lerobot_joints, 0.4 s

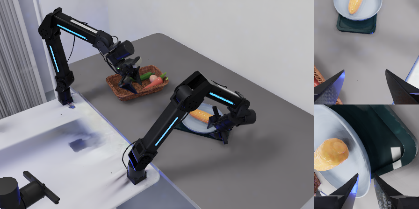R joints -16 126 91 -66 -35 -4, 380 -314 32, -1 59 -81, -31 -77 -56, 25. L joints -54 83 64 -35 -1 0, 220 -7 165, 32 -46 -83, -81 -58 1, 66. Camera -418 -934 975, 49 60 -63, 78 -63 0
{"right_j1.pos": -16.4, "right_j2.pos": 126.1, "right_j3.pos": 91.5, "right_j4.pos": -65.6, "right_j5.pos": -35.2, "right_j6.pos": -3.6, "right_grip.pos": 30, "left_j1.pos": -54.4, "left_j2.pos": 83.4, "left_j3.pos": 63.8, "left_j4.pos": -34.9, "left_j5.pos": -1.2, "left_j6.pos": 0.4, "left_grip.pos": 77}

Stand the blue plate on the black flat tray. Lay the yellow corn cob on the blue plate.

{"right_j1.pos": -19.8, "right_j2.pos": 126.1, "right_j3.pos": 99.3, "right_j4.pos": -76.0, "right_j5.pos": -33.6, "right_j6.pos": -7.5, "right_grip.pos": 31, "left_j1.pos": -54.4, "left_j2.pos": 83.4, "left_j3.pos": 63.8, "left_j4.pos": -34.9, "left_j5.pos": -1.2, "left_j6.pos": 0.4, "left_grip.pos": 78}
